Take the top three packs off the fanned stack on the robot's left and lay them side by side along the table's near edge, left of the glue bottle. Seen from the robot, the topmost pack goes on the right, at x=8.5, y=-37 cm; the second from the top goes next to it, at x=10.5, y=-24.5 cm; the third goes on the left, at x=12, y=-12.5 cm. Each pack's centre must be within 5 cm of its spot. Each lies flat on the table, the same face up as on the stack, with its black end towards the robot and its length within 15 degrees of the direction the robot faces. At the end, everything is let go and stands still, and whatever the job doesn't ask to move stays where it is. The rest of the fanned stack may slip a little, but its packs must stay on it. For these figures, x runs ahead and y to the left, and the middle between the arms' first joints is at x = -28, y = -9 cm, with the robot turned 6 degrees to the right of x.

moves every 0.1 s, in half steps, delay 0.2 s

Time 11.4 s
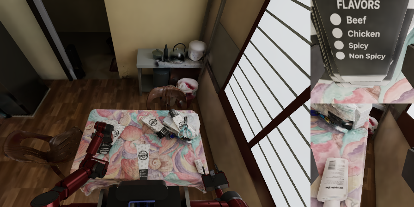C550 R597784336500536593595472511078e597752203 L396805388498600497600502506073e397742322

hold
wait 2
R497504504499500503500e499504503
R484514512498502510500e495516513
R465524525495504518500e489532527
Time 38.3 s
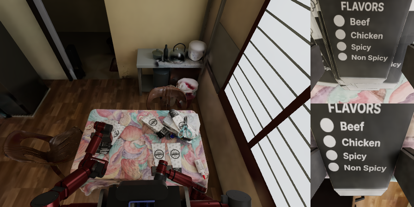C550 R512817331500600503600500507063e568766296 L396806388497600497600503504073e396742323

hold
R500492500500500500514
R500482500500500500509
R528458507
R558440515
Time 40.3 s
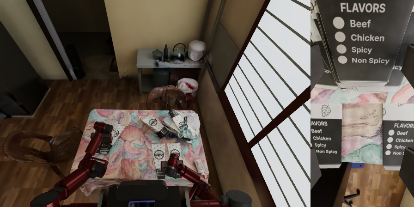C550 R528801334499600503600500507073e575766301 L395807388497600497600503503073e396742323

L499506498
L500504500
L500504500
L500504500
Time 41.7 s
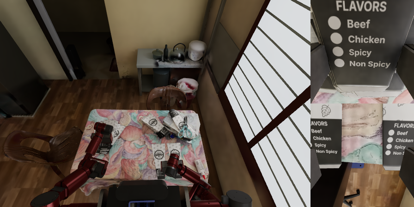C550 R528801334499600503600500507073e575766301 L395808388497600497600503503063e396743322

L500492500500500500507
L500482500
L529458495
L556436492
L571430491
L575430491
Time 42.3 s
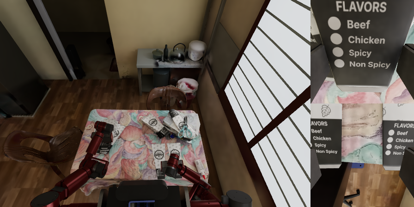C550 R528801334499600503600500507073e575766301 L401800386497600497600503503063e400741323

L581430489
L583428488
L548460495
L515488499
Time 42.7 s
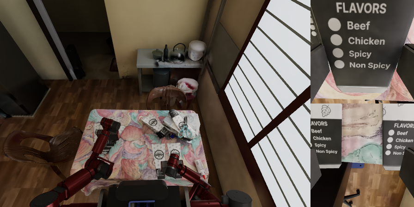C550 R528801334499600503600500507073e575766301 L418785384497600497600503503064e408737323

hold
hold
hold
L503502501e500502500
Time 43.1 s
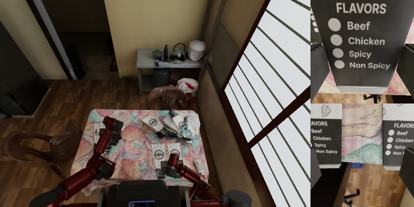C550 R528801334499600503600500507073e575766301 L419784384497600497600503503064e411736323

L511508499501498502500e501508497
L522518494504496505500e503516492
L534528488505498506500e505526487
L551538481505498506500e508528483
L561544474505496506500e509532481
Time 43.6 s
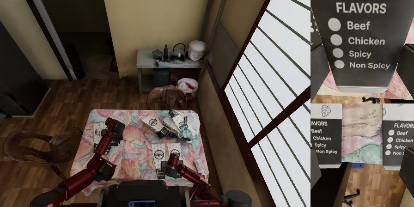C550 R528801334499600503600500507073e575766301 L423787383494600500600506505064e411739321

L573550463504498505500e511534477
L584554452504500503500e511538473
L594556436504500500500e513540467
L600558422e514542465
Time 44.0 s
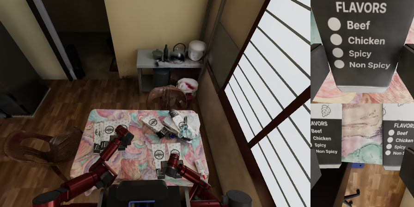C550 R528801334499600503600500507073e575766301 L439797376491600504599509508064e414746316

L601558409501502497500e515538462
L597552401500502496500e514538460
L592548395497504493500e515532462
L583540395497504493500e513528463
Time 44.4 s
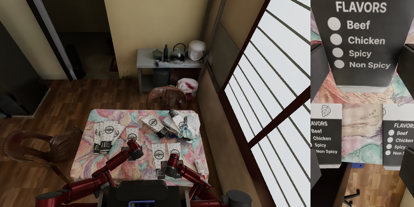C550 R528801334499600503600500507073e575766301 L460809357493600506599506509064e417753309

L569532402497502493500e513524465
L557524414495502494500e511520471
L541518432496502495500e508512479
L523510460e504508489
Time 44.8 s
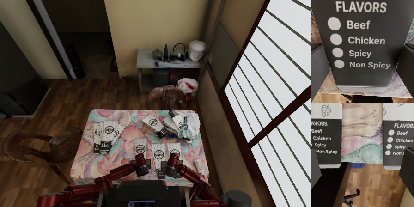C550 R528801334499600503600500507073e575766301 L476816337499600503600501507064e419758302

L507504486e500502496
hold
hold
hold
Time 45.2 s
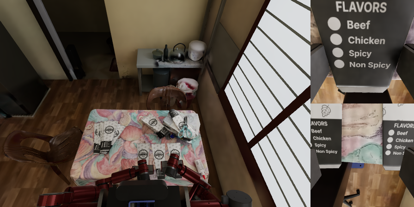C550 R528801334499600503600500507073e575766301 L479817332500600503600500507064e420760300

hold
L500492500500500500514
L500482500500500500509
L495456503
L488436503e519500484
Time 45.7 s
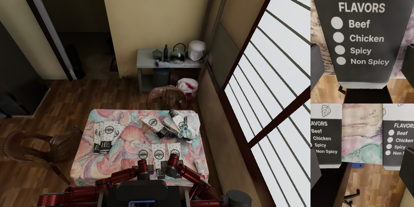C550 R528801334499600503600500507073e575766301 L479815332499600502600500507074e421760300

L485428505e523500483
L488430499
L495460503
L501490502
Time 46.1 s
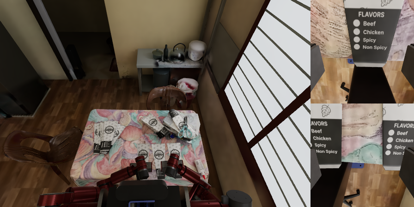C550 R528801334499600503600500507073e575766301 L475800332499600502600501507073e423759299

hold
hold
hold
hold
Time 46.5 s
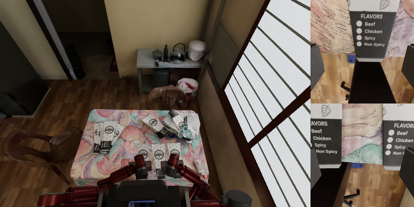C550 R528801334499600503600500507073e575766301 L475799332500600503600500507073e424758299

hold
hold
hold
hold
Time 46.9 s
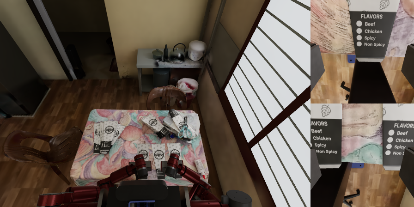C550 R528801334499600503600500507073e575766301 L475799332500600503600500507073e424758300

hold
hold
hold
hold
